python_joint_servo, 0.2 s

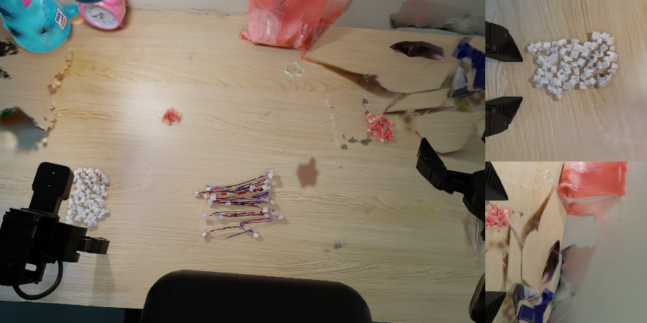R joints 27 -10 -35 -154 -4 69 44, 371 -349 137, 78 21 -60, 24 -97 -2, 108. L joints 71 72 39 -146 124 49 64, 143 282 16, -1 0 -100, -15 -99 0, 47. Camera 150 13 868, 19 -2 -98, 7 -100 3
right.servo_j([0.478, -0.168, -0.610, -2.691, -0.077, 1.200, 0.759])
right.gripper.move(0.108)
left.servo_j([1.243, 1.262, 0.681, -2.541, 2.167, 0.853, 1.111])
left.gripper.move(0.047)

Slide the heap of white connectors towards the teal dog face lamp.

left.servo_j([1.213, 1.343, 0.669, -2.503, 2.205, 0.811, 1.100])
left.gripper.move(0.046)
